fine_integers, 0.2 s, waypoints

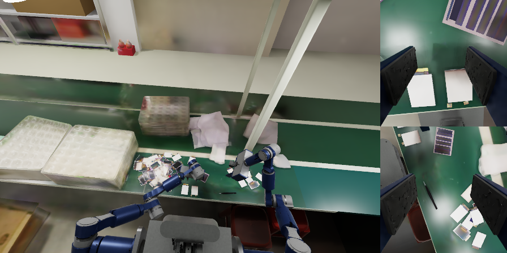R 451 -216 255, 19 30 -93, 95 -30 10, 58. L 472 4 50, 14 -2 -99, -12 -99 0, 52. Camera -60 7 1227, 65 3 -76, 8 -100 3
45106,-21568,25522,-23784,-17720,-5111,5797,47186,440,5035,31173,-1834,2204,5239

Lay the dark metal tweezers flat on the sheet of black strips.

45106,-21585,25515,-23787,-17714,-5113,5666,49630,2652,4012,30941,-3732,2040,5152
